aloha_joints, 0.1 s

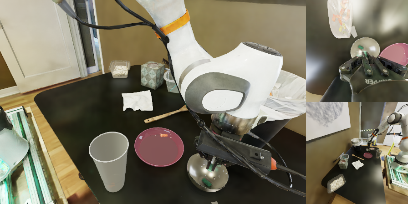R joints -49 36 9 -113 -9 149 -61, 463 -388 83, 0 1 -100, -44 90 1, 10. Camera 127 -486 497, 56 62 -56, 76 -65 5
[-0.864, 0.625, 0.160, -1.979, -0.158, 2.594, -1.070, 0.12]

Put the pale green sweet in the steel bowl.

[-0.865, 0.615, 0.163, -1.991, -0.158, 2.596, -1.070, 0.00]
